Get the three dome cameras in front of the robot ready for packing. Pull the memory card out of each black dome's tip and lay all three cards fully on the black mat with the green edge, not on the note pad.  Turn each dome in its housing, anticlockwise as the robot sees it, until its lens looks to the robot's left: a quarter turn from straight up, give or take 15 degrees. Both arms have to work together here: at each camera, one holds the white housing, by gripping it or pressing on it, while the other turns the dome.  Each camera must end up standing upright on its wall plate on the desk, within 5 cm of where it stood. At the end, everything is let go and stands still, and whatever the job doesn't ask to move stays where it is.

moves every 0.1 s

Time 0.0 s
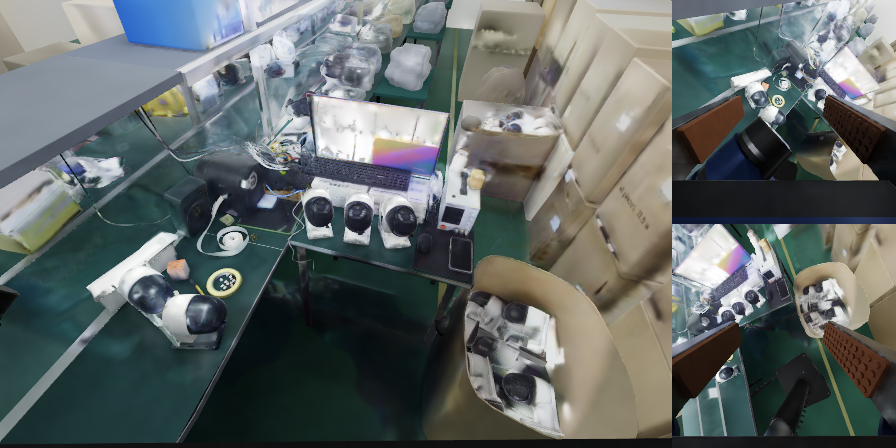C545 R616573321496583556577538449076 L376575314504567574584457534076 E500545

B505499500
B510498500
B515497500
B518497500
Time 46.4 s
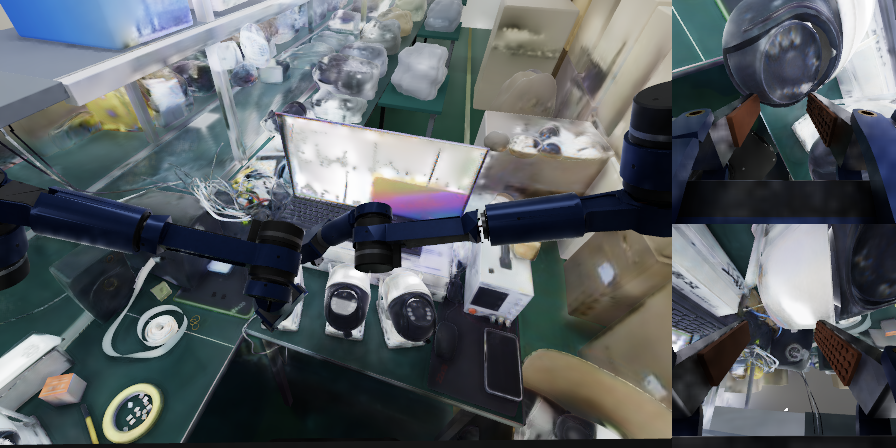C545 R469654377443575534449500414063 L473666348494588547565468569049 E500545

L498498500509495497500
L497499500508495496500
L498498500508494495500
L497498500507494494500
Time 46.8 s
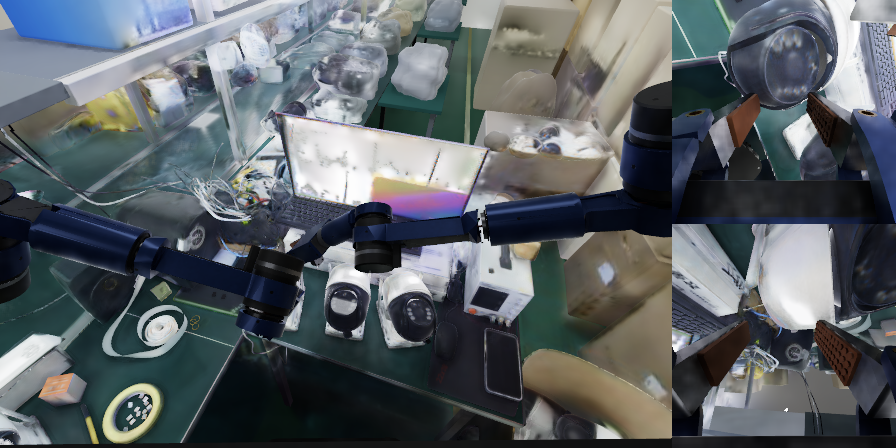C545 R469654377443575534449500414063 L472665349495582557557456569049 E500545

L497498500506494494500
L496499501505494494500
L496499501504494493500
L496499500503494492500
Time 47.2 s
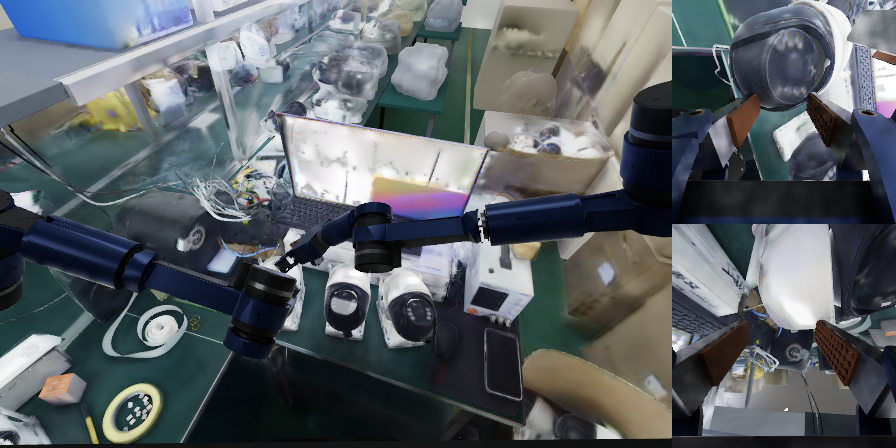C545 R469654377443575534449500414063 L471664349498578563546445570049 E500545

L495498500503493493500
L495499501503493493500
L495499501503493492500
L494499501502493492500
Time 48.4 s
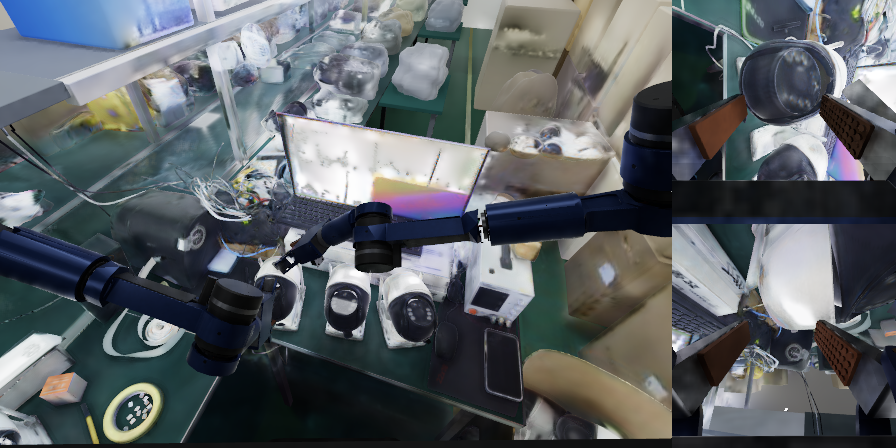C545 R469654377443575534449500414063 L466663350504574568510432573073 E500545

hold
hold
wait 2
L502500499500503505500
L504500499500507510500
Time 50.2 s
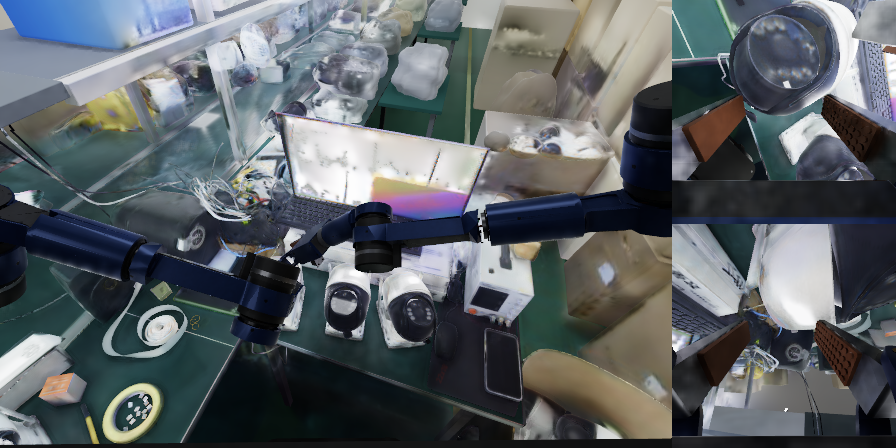C545 R469654377443575534449500414063 L470665349494581559554453570074 E500545

hold
L499501499497505503500
L497502498494509505500
L495501499494509505500
L494501499494509505500
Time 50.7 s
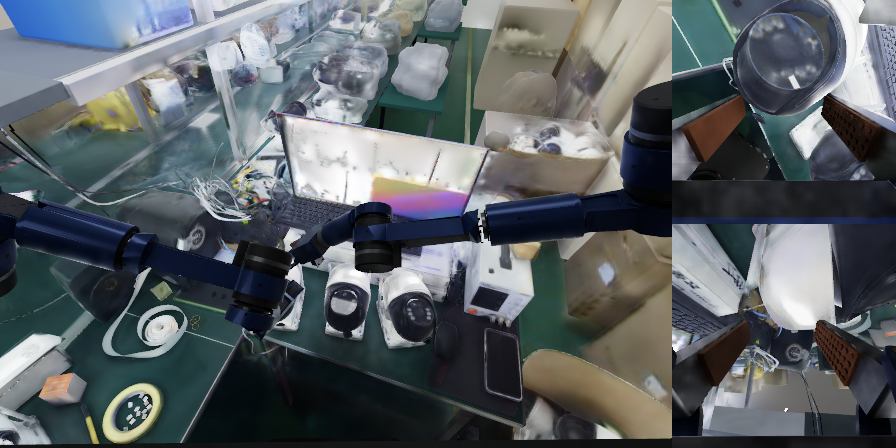C545 R469654377443575534449500414063 L469666348496585553565462566074 E500545

L497501500496505503495
L499500501499501500495
L500500500500500500493
L500500500500500500493
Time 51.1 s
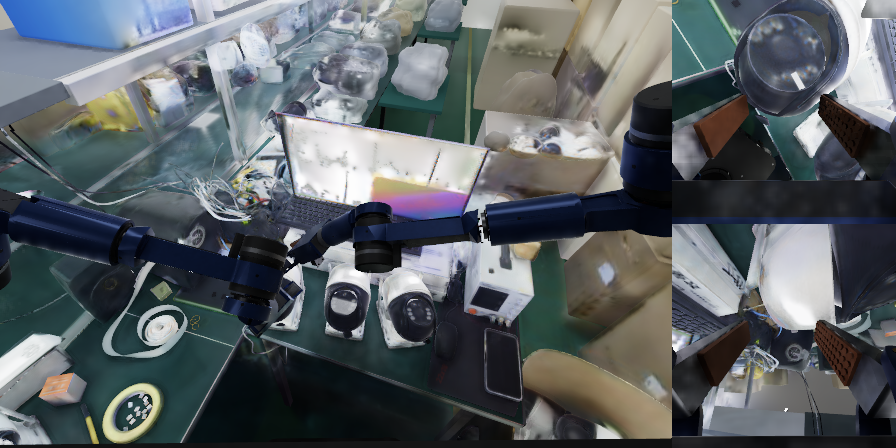C545 R469654377443575534449500414063 L469666348496586551567465565068 E500545

L500500500500500500493
L499500500500500500493
L500500500500500500493
L500501500500500500493
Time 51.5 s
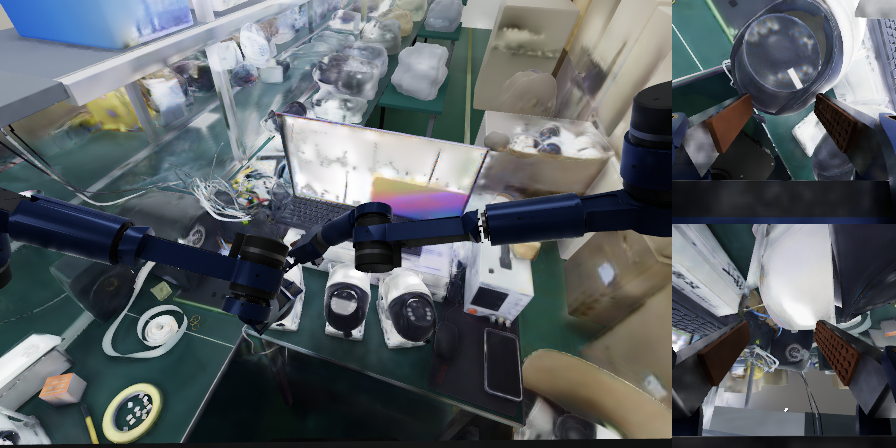C545 R469654377443575534449500414063 L470666349497586551568464564062 E500545

L500501500500500500493
L500500500500500500493
L500500500500500500493
L499501499500500500493
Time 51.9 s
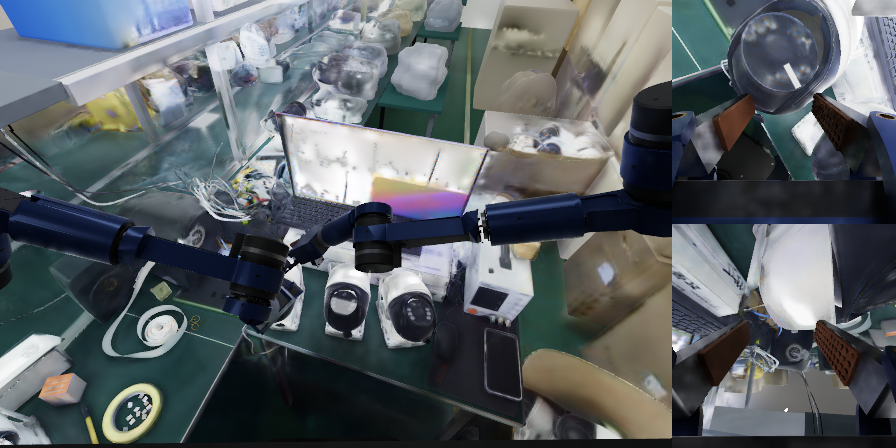C545 R469654377443575534449500414063 L470666349497586551568464564059 E500545

L499501499500499500506
hold
hold
L498500500502498498500
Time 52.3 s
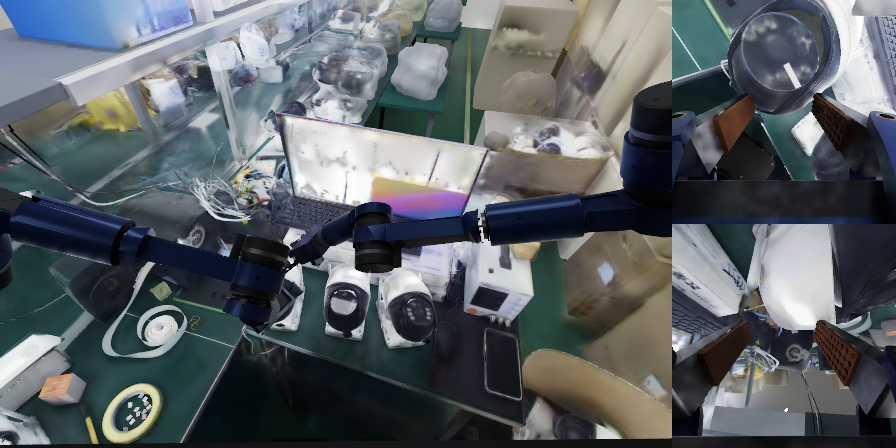C545 R469654377443575534449500414063 L470666349497585552567463564059 E500545

L498499501505496496500
L497499500505496496500
L497499500504496496500
L497499500504495495500
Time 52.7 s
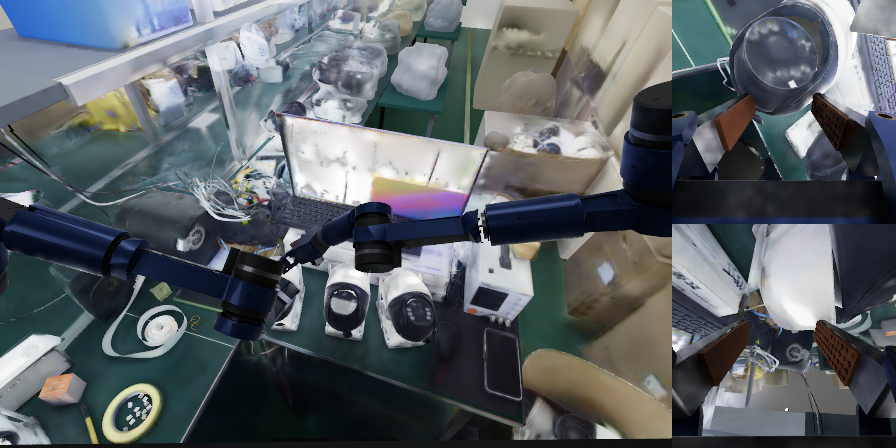C545 R469654377443575534449500414063 L469665349499582558561454565058 E500545

L497499500504495495500
L497500500503495495500
L497500500503495495500
L497499501503495495500
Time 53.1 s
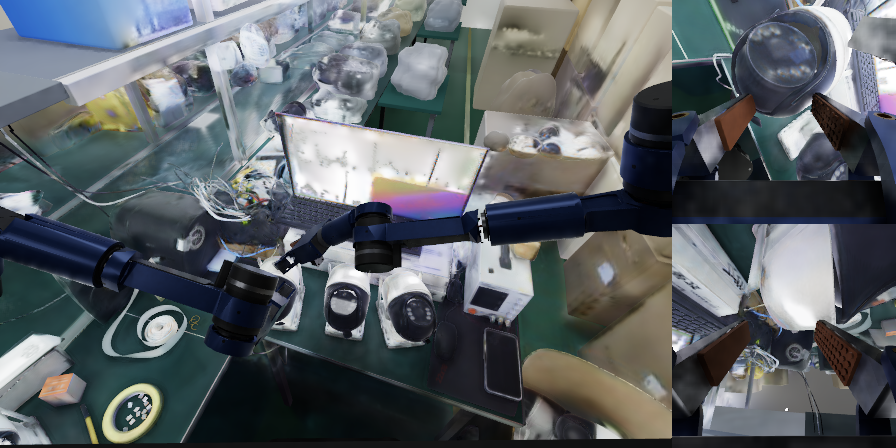C545 R469654377443575534449500414063 L469664349501578562553447566058 E500545

L497499501502495495500
L496500500502495494500
L496500500502495494500
L496500501502495494500
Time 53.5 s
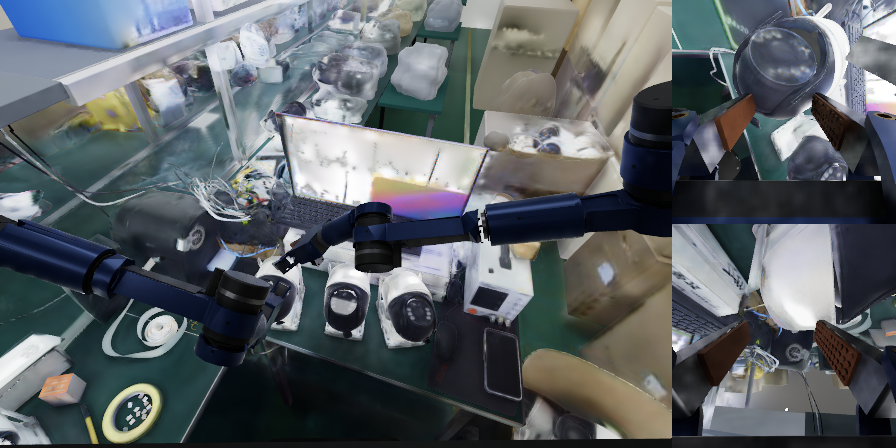C545 R469654377443575534449500414063 L468664349504576565544440567058 E500545

L496500501501495494500
L495500501501495494500
L496500501501495494500
L496500500500495494500
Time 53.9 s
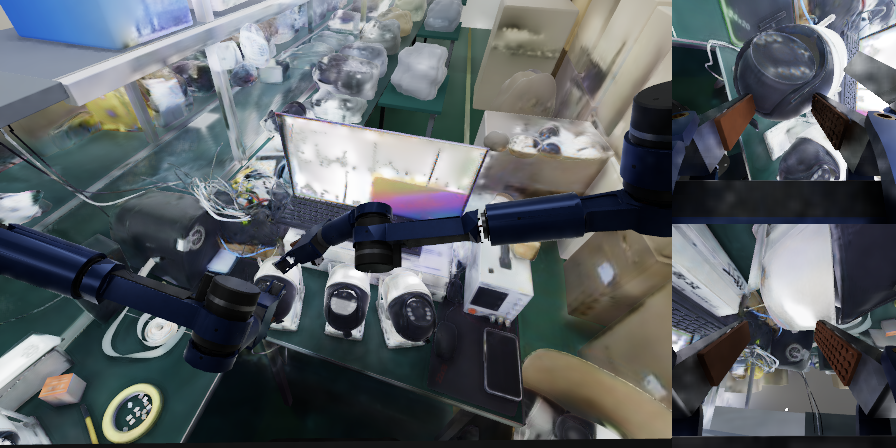C545 R469654377443575534449500414063 L467663350506574567534436569058 E500545

L495500501500495494500
L495501501500495494500
L495501500500494494500
L495501500500494494500
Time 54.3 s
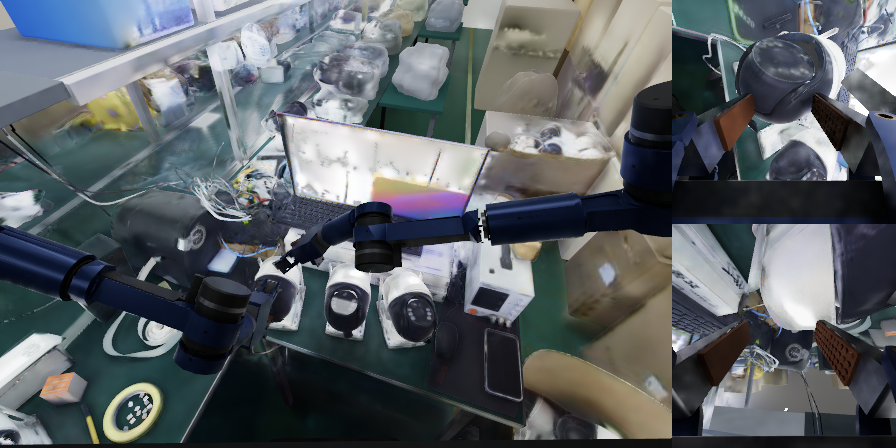C545 R469654377443575534449500414063 L465662350508573568522433570058 E500545

L496501500500495494500
L496501501499495493500
L495501500499495493500
L495501500499495494500
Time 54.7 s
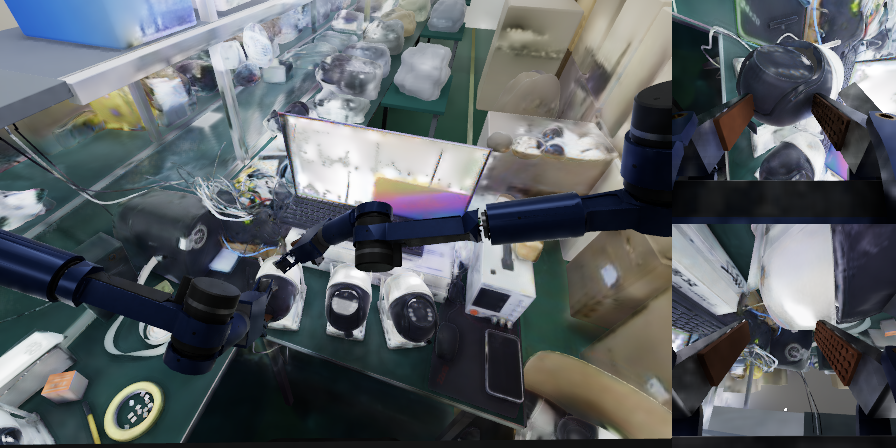C545 R469654378443575534449500414063 L464662351511573568511431572058 E500545

L495502500498495494500 B500501495
L495502500498495494500 B500501494
L495502500498495494500 B500502494
L495502500498495494500 B500502494
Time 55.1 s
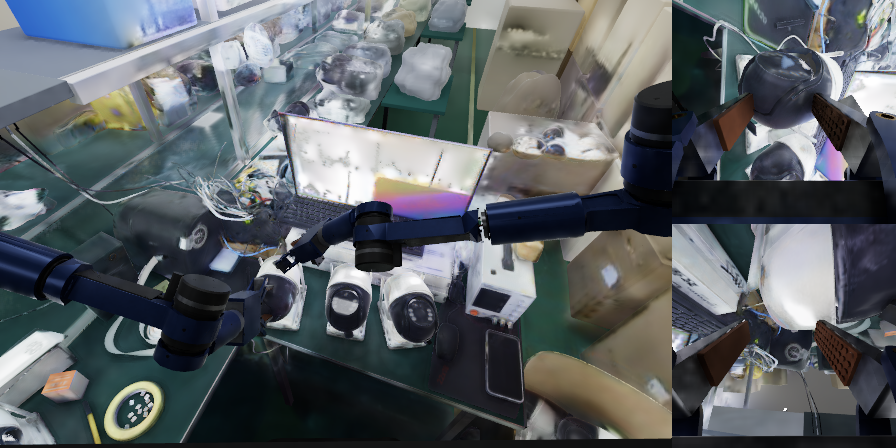C545 R469654378443575534449500414063 L462662351513573567499432574059 E500545

L495502500498495495500 B500502494
L495503500498495495500 B500502494
L495503500498495494500 B500502494
L496503499497495494500 B500502494
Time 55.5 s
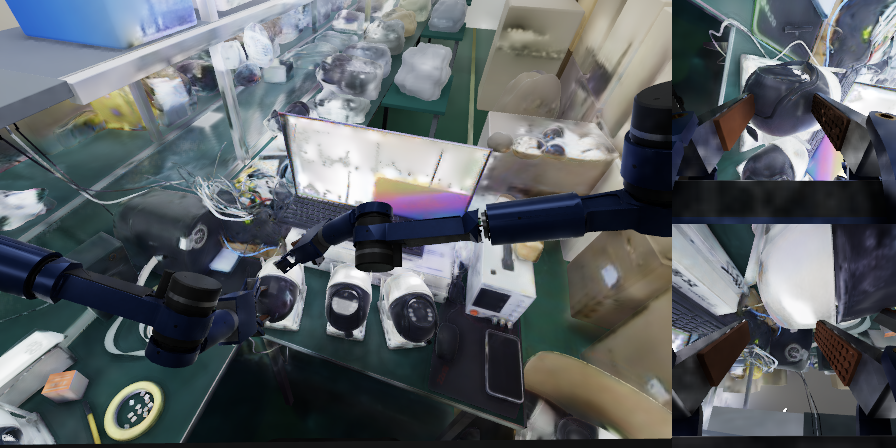C545 R469654378443575534449500414063 L460663351513574566488435575058 E500545

L496501499497496495500 B500502495
L496501500497496495500
L496501500497495495500
L497501499497495495500
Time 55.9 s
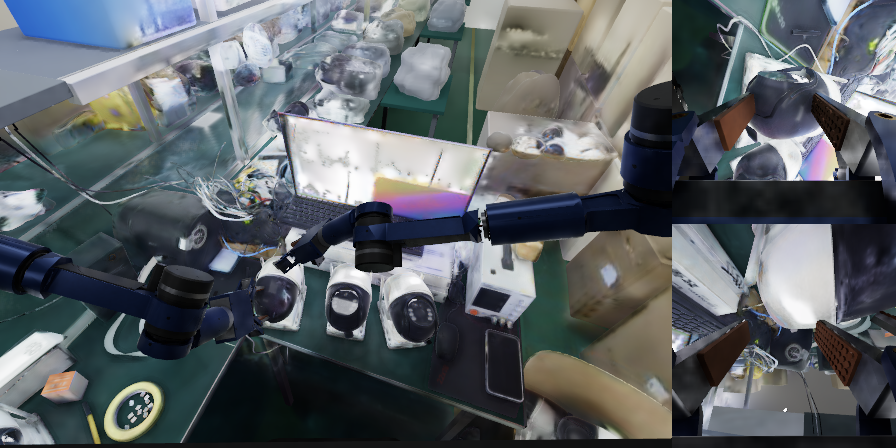C545 R469654378443575534449500414063 L459663351515576563478440577058 E500545

L497501500497496495500
L498501500498498497518
L498501500499499499518
L500500500500500500514
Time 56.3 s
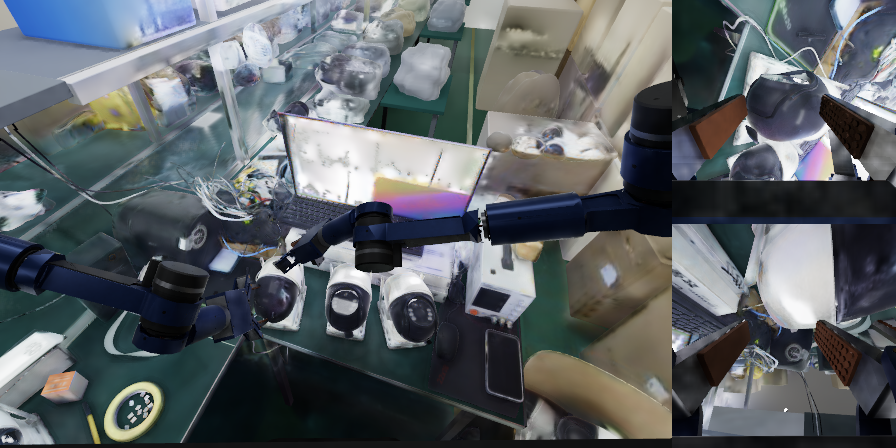C545 R469654378443575534449500414063 L458664350516577562473443578073 E500545

hold
hold
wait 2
L497498496
L495495493499499499500
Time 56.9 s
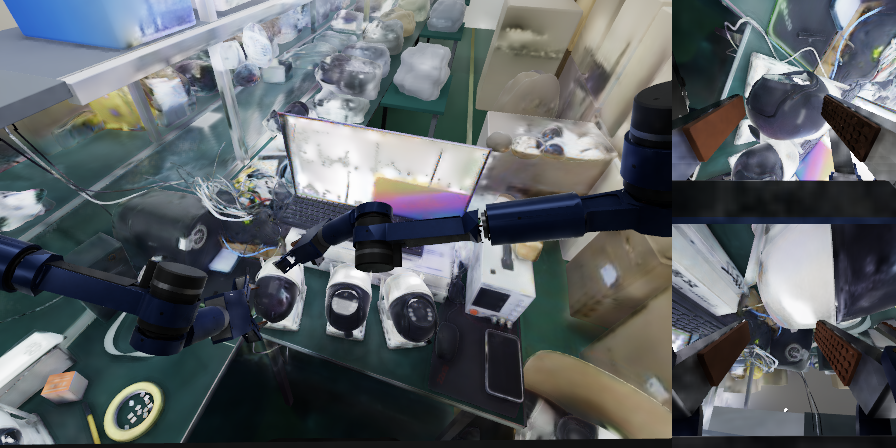C545 R469654378443575534449500414063 L458663349516577561473444578074 E500545

L495495494
L495496495499499499500
L496496496
L496497497499499499500
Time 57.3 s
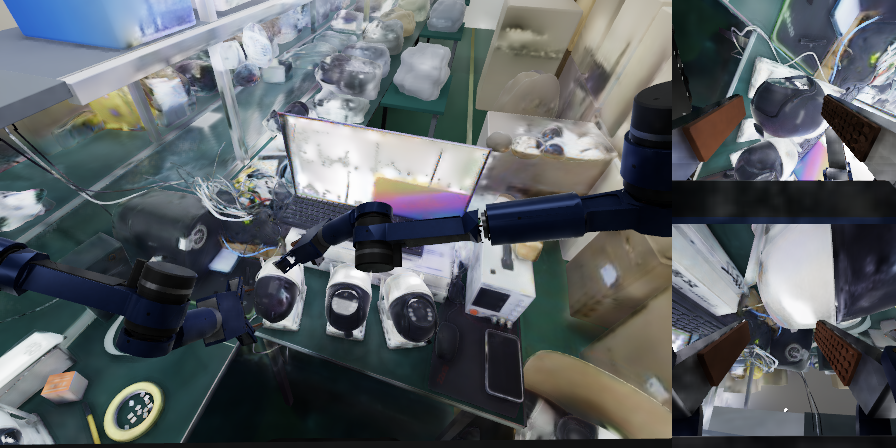C545 R469654378443575534449500414063 L456662347516578560471445579074 E500545

L498499498
hold
hold
hold
L519498493500507507500
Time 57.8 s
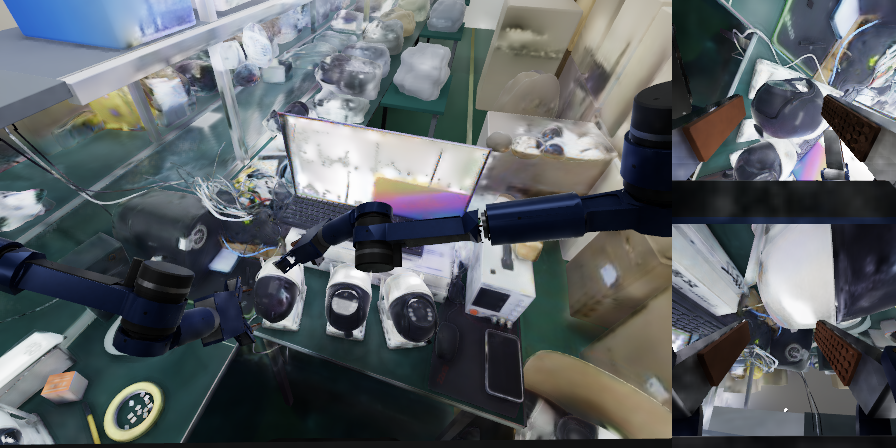C545 R469654378443575534449500414063 L456661346516579560473445579074 E500545

L538495485499514513500
R513488498500500500514 L548493481498517514500
R526476496500500499512 L547493482499517514500
R538480498500500498509 L547493481499517514500
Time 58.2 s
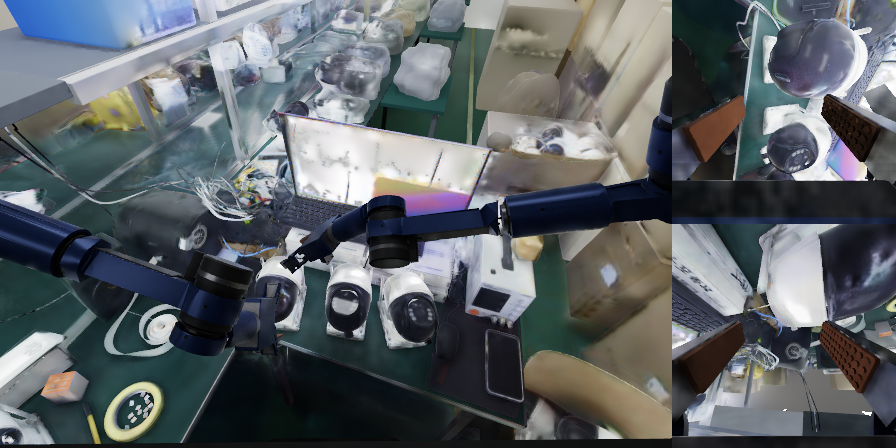C545 R476649375444576534450501414073 L474659339512583554505445583074 E500545

R544488497499500497500 L547494481499517514500
R546495496498501497500 L547495483499517514500
R546498496498501497500 L547495484498517514500
R543500496498500496500 L546498489499516514500
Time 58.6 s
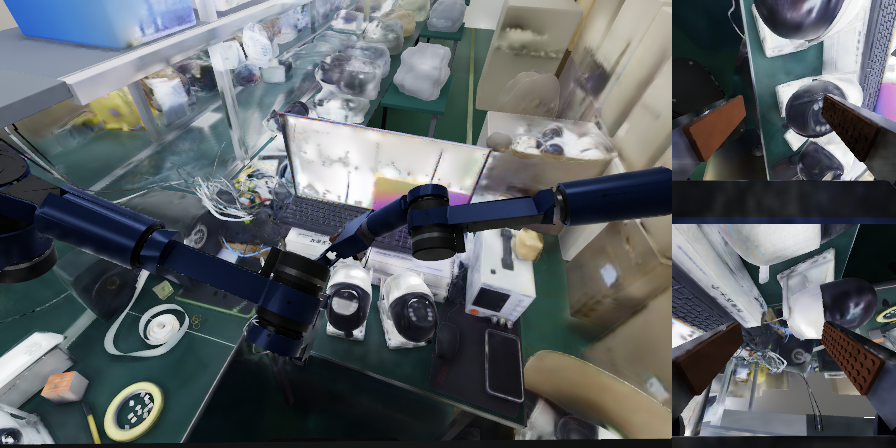C545 R495647373448579532449501414074 L493658333507587550538452579074 E500545

R540502497498501497500 L545502494499516515500
R533504497498501498500 L542508500498516514500
R528507497 L539511507499515513500
R520508498 L531512509499511510500
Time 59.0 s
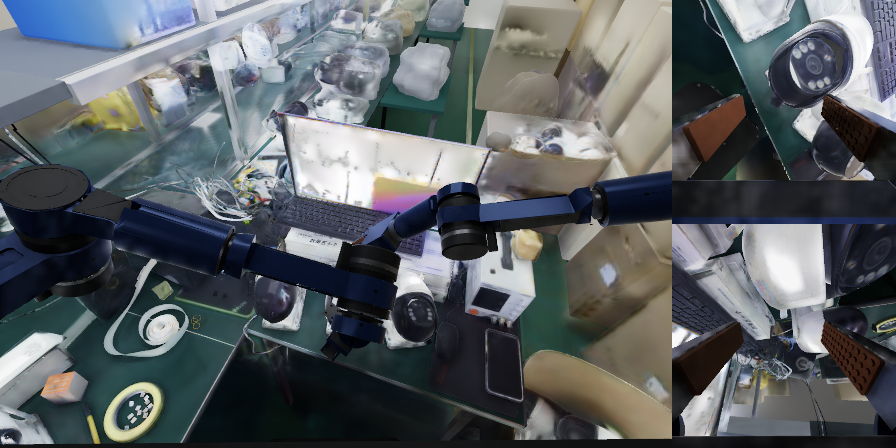C545 R508649372450581530449500414074 L509661335499588547564464568074 E500545

R514509499 L525511508499509508500
R508506499 L516507507500506506500
R505503500 L510504502500503503500
R503501500 L504502500
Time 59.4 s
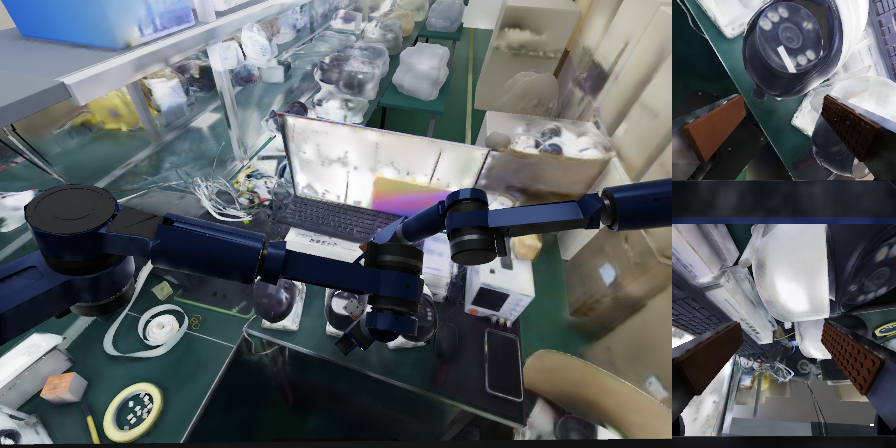C545 R511652371450581530449500414074 L515663337497588547571469563074 E500545

hold
hold
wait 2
R499504500500500500495 L498504506
R500507500500500499495 L495507511
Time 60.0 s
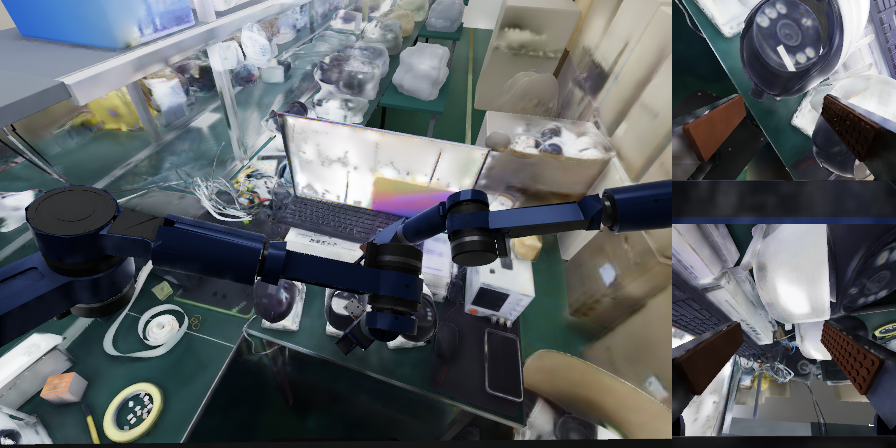C545 R511652371450581530449500414072 L515664338497588547571469563074 E500545

R500509499500500499495 L493508512
R500508499500500500495 L493508512499501500500
R500505499500500500495 L496505507
R500502500500500500495 L498502503
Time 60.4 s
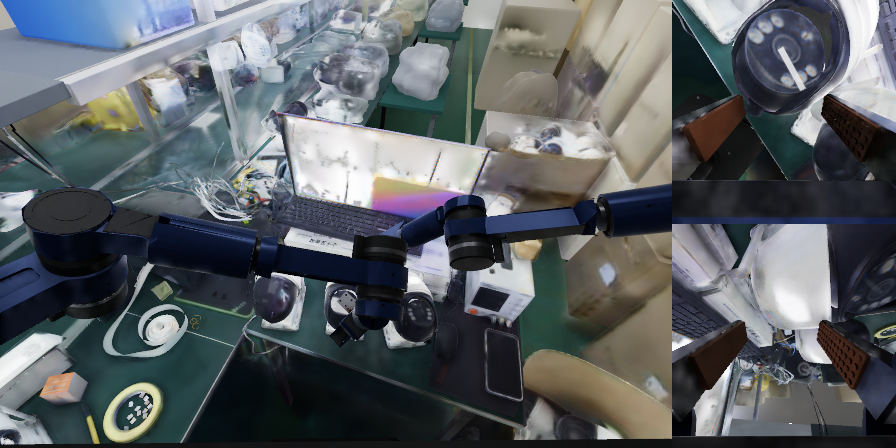C545 R511654371450581530449500414067 L513667343497589546572470563074 E500545

R500501500500500500495
R500501500500500500509
hold
L500500500501500500495
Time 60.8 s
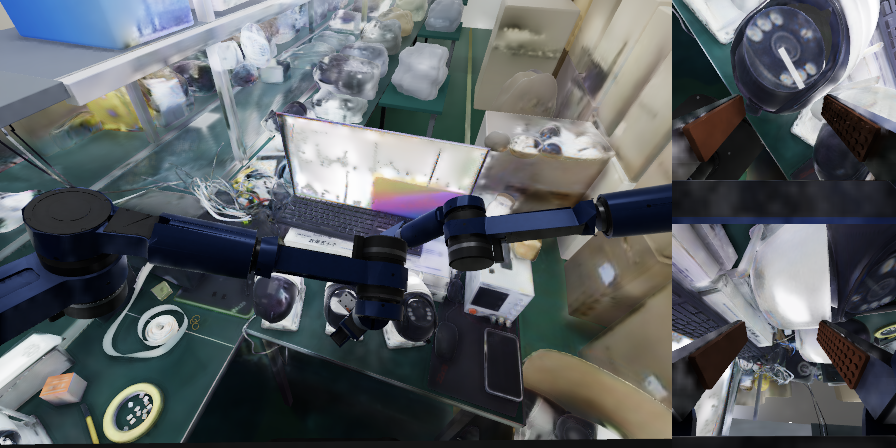C545 R510654371450581530448500414067 L513667343497589546572469563074 E500545

L500500500500500500495
L500500499500500500493
L500500500500500500493
L500500500500500500493
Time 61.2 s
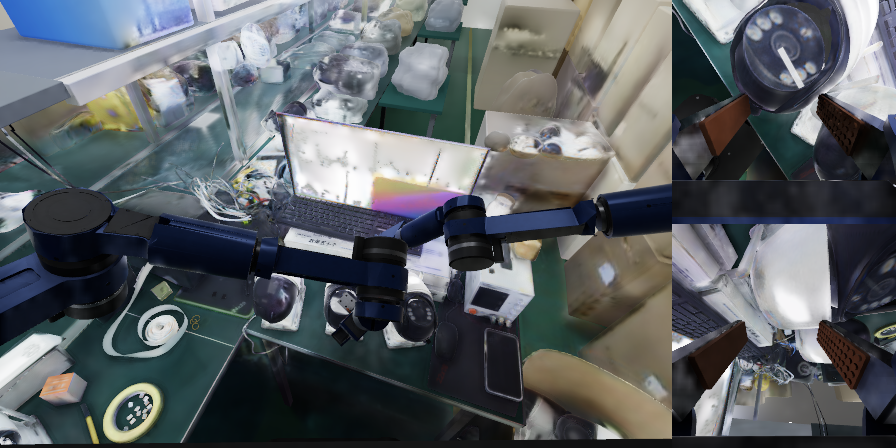C545 R510654371450581530448500414067 L513667342498589546572469562066 E500545

L500500500500500500493
L500500500500500500493
L500500500500500500493
L500501500500500500493
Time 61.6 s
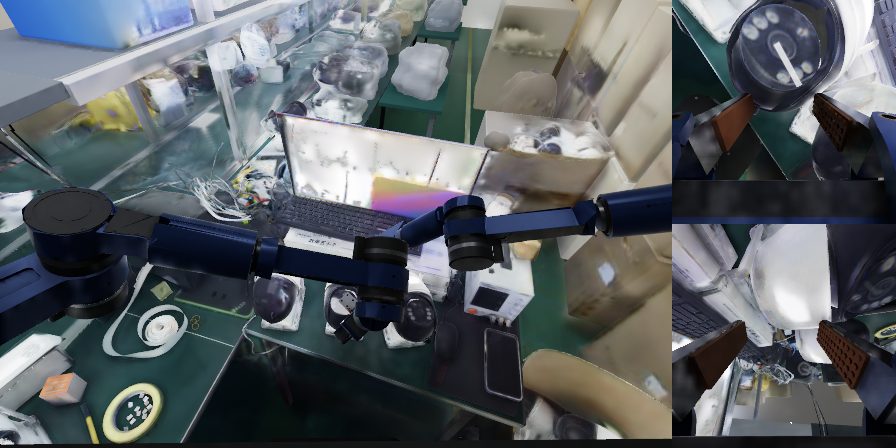C545 R510654371450581530448500414067 L514666343498588547572469562059 E500545

L499501500500500500493
L499500499500500500493
L500500500500499500493
L500501500500499500495
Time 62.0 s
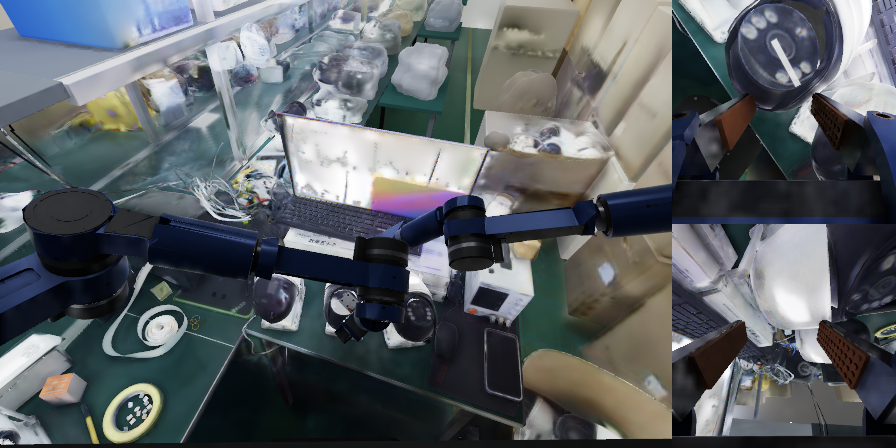C545 R510654371450581530448500414067 L514666343498588547572469561057 E500545

L500501499500500500506
L499500500503498499500
L498499500506496497500
L498499500506496496500
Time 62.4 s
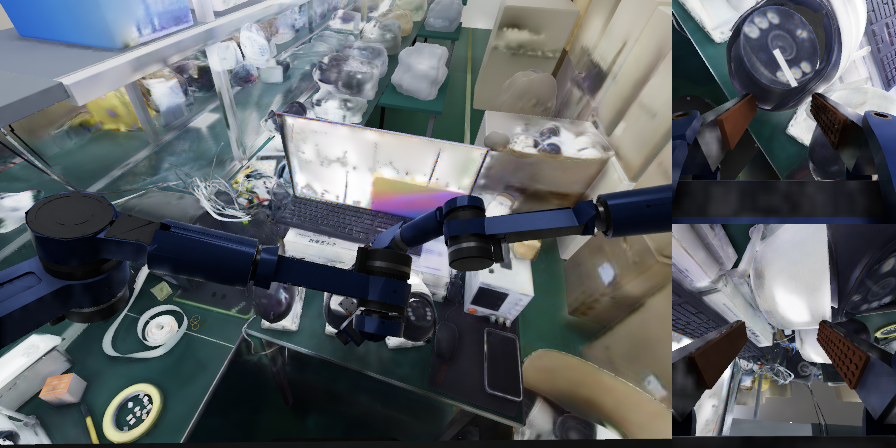C545 R510654371450581530448500414067 L514666343499585552569463562056 E500545

L497499501505496496500
L497499500505495496500
L497499500505495496500
L497499500504495495500
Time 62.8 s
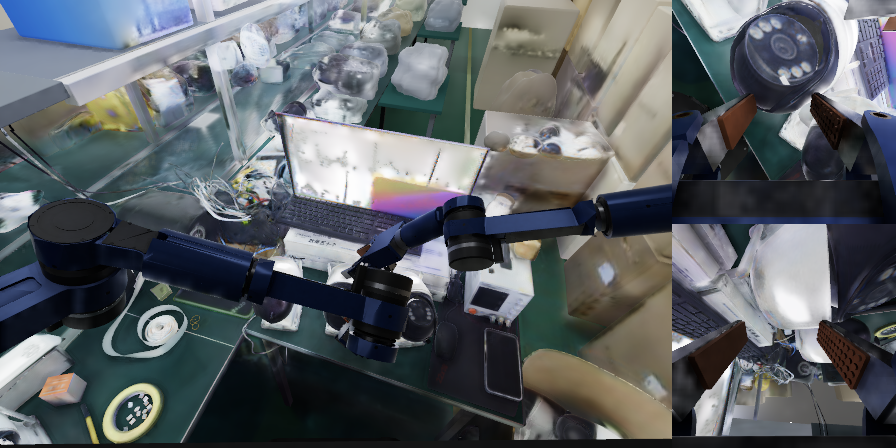C545 R510654371450581530448500414067 L513665343501581558563454563056 E500545

L497499500503495495500
L497499501503496495500
L497499501503495494500
L497500500503495494500
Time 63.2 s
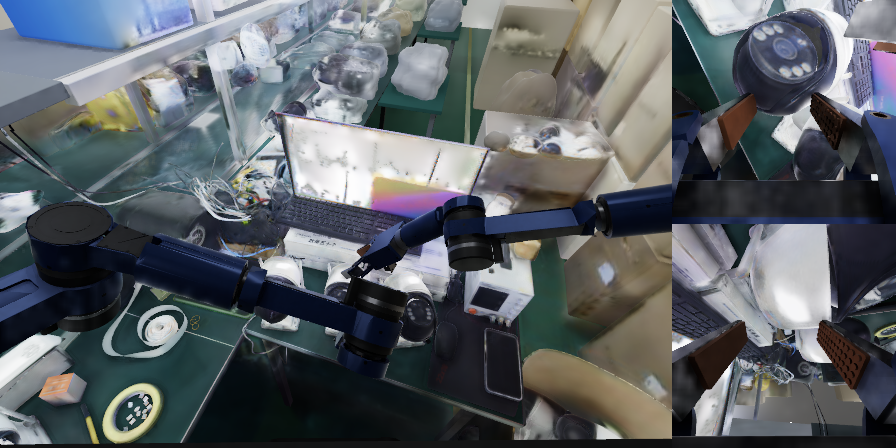C545 R510654371450581530448500414067 L512664343503578562554446564056 E500545

L497500500502495495500
L496500501501495495500
L497499501502495494500
L496500501502495494500
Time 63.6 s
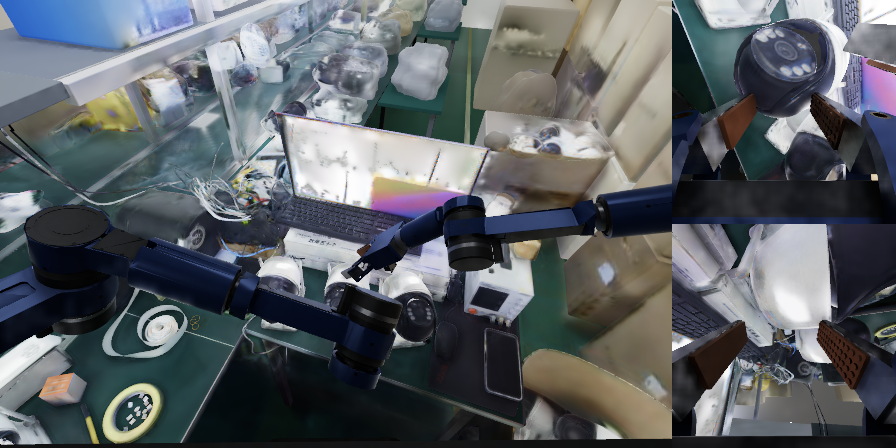C545 R510654371450581530448500414067 L511664344506576565545440566056 E500545

L496500501501495494500
L496500501500495494500
L496500501500495494500
L496500501500495493500
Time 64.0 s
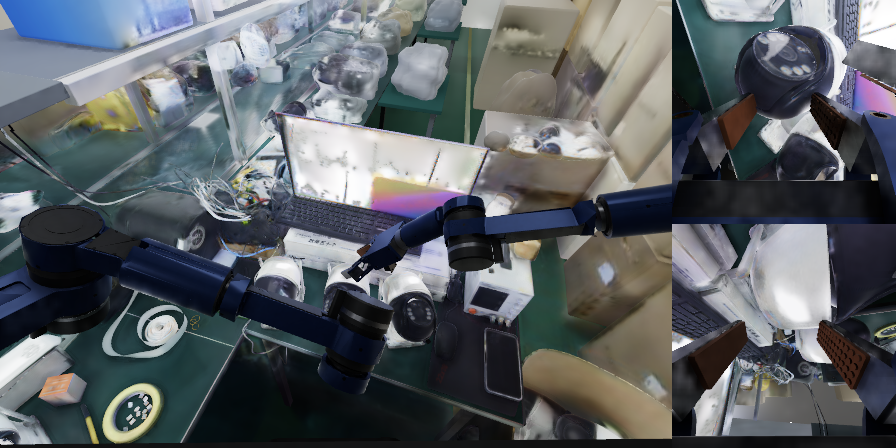C545 R510654371450581530448500414067 L510663344508574566535435568056 E500545

L495501501500495493500
L495501501500495494500
L496501500500494494500
L496501500499494494500
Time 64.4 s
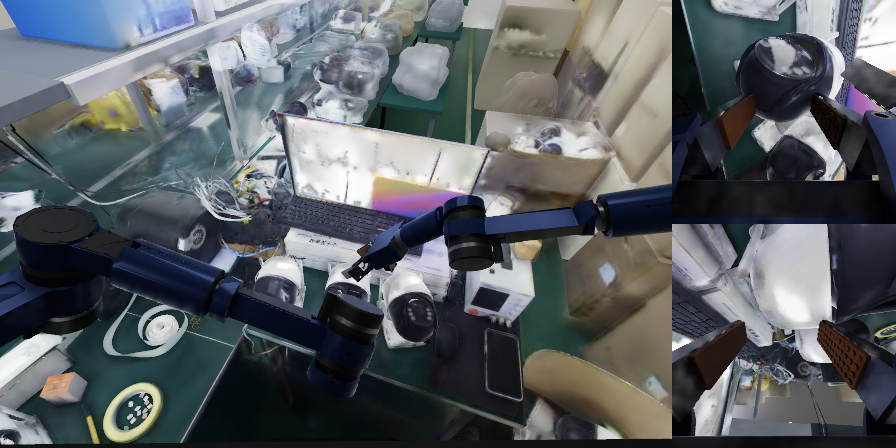C545 R510654371450581530448500414068 L509662344510573568523432570056 E500545

L495501500499495494500
L495501501499495493500
L495502501499495493500
L495502500499495494500
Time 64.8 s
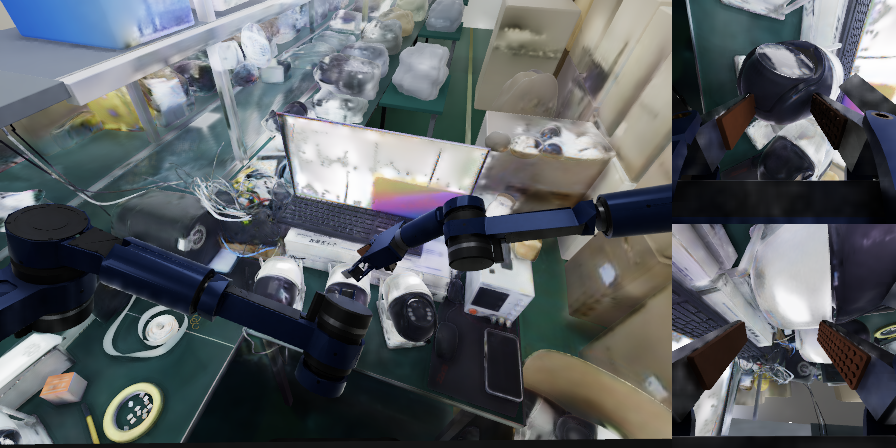C545 R510654371450581530449500414068 L508662345513572568512431571057 E500545

L496502500498495494500
L496502500498495494500
L495502501498495494500
L495502500497495494500
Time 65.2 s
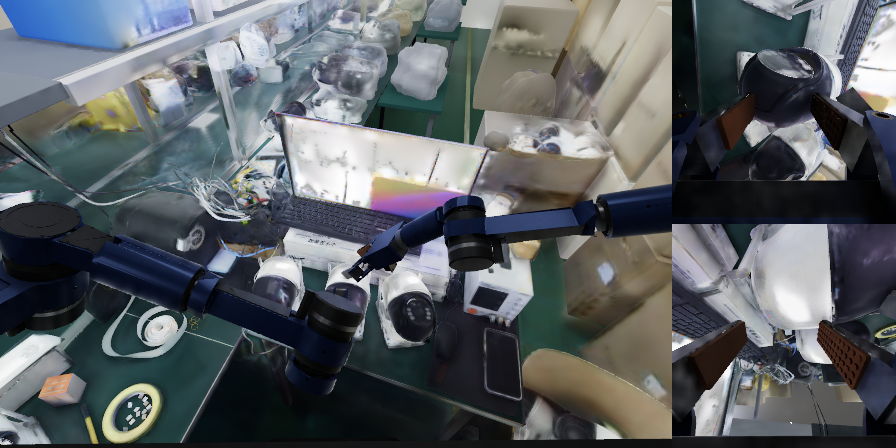C545 R510655371450581530448500414068 L506662345515573567500432574057 E500545

L495502500497495494500
L495503501498495495500 B500501506
L496503500497495495500 B500501507
L496503500497495494500 B500501508
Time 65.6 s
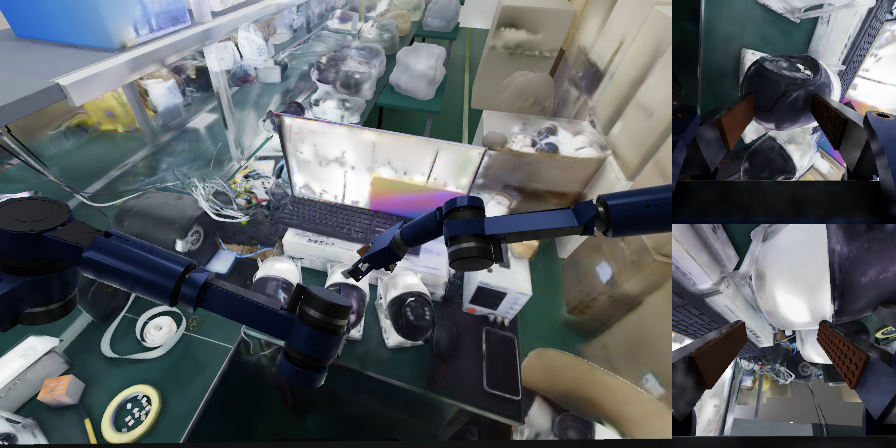C545 R510655371450581530448500414067 L504662345516574565489435576057 E500545

L496503501497495494500 B500501507
L498503499498497497519 B500501507
L498503500499499500519 B500501507
L499502500500500500514 B500501508
